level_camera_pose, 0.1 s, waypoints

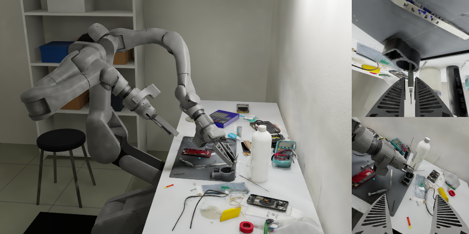R -14 619 1507, 74 67 -7, 22 -33 -92, 119. L 235 753 1516, 52 56 -65, 70 17 70, 24. Camera 824, 0 34 94, 100 0 0
R497655627574567493522467408119 L559688629552556435570517570024

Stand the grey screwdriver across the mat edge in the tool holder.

L558685631551556435570517570027
